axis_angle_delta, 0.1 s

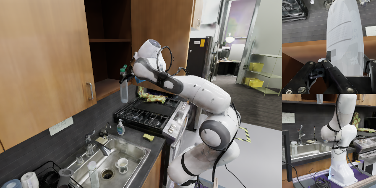R 470 -97 623, 69 -14 -71, 18 98 -1, 56. Camera -61 615 877, 46 -81 -36, -87 -49 0

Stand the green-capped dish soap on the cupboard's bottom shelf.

position: 5.4 0.4 6.4; rotation: 0.52 -0.43 -0.74 0.6; gripper: 1.7
